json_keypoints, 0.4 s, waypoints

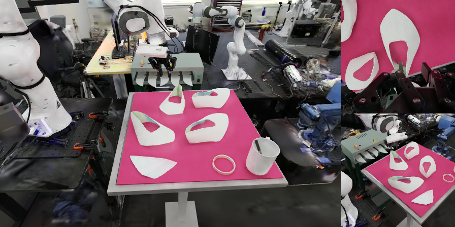R 532 149 208, 15 8 -98, -89 44 -10, 41. Camera 531 -680 632, 2 78 -63, 100 -4 0
{"arm": {"points": [513.6, 138.9, 326.3, 559.3, 135.5, 211.3, 504.8, 162.1, 205.0]}}

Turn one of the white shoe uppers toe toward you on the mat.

{"arm": {"points": [556.9, 167.1, 284.3, 602.4, 176.1, 170.1, 547.5, 187.5, 163.1]}}
